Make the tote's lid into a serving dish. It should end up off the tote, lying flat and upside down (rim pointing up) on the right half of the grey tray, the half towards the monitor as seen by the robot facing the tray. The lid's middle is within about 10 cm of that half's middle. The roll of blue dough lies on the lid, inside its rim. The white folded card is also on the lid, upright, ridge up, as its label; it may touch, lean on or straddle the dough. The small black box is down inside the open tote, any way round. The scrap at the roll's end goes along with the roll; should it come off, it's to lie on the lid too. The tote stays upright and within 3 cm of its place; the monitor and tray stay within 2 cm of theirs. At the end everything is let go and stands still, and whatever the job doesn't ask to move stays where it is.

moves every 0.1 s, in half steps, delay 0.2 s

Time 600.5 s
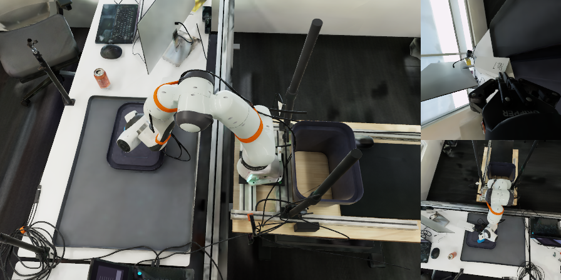C563 R426847472526549583485587453009e484721405

R456486330502472498491
R458488336502474498491
R466498372502480498491
R474510405502488498491
R485526443502494498491
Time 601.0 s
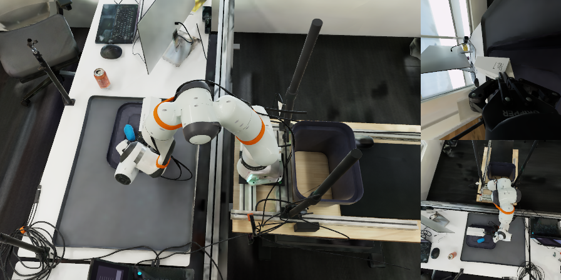C563 R415845438509549587495587451009e486721394

R492540468
R497552482
R499562486
R498560490
R498558490
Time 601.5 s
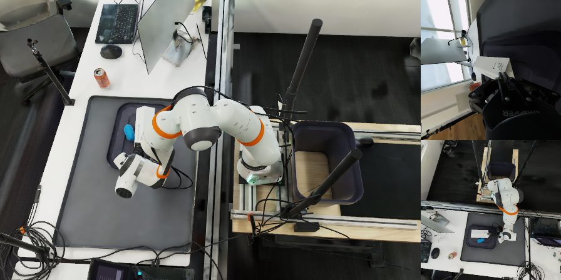C563 R413850430505549587497587451009e484724390

R498542494494500500514
R498530494486500499500
R498518496478500501514
R500512500472502501506
R506506502468502499512
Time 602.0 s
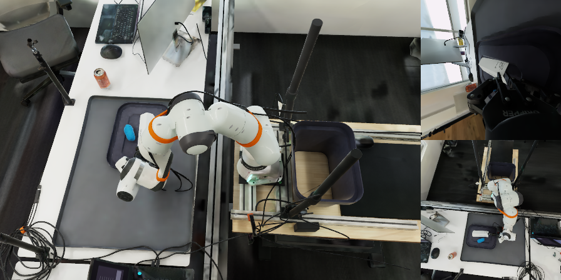C563 R412857429505552586496586448023e481727390

R514504501466502498512
R519494487472502497515
R521488473476500495508
R520484457482500493500
R520480451486500493500
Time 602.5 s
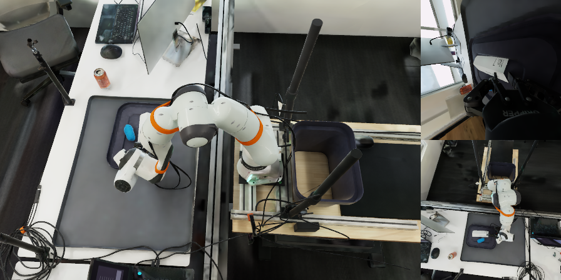C563 R410857430504563578494578438038e483723395

R518464453490500494500
R520450459492502494500
R521444471496502494500
R525444477496502492500
R527462485498502492500
